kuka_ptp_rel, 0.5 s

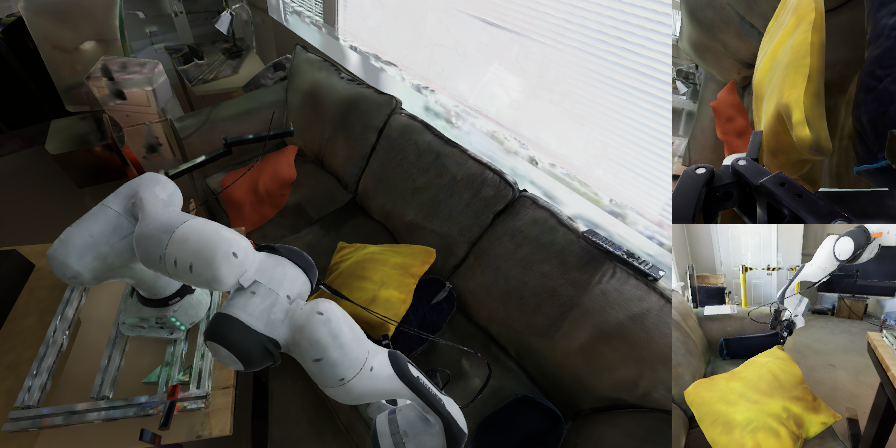R joints -32 79 -6 -66 58 84 98, 542 -131 422, 2 95 -31, 32 -30 -90, 88. Camera 363 -429 1353, 6 62 -78, 99 -10 0

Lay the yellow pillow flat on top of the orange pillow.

PTP_REL {A1 0.76, A2 -0.64, A3 0.69, A4 -1.98, A5 0.33, A6 1.61, A7 -0.53}
GRIP(87.4)
